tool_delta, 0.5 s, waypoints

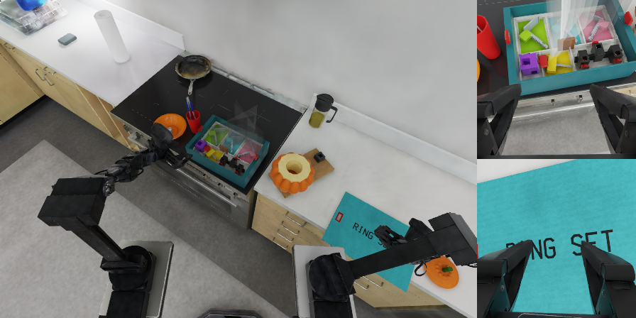R 583 1012 258, 24 81 54, 72 22 -65, 54. L -207 831 536, 54 60 59, 74 0 -67, 78. Camera 1082, 1 86 51, 100 -1 0

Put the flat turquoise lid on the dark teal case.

R454514472527504537499 L500500500500500500500
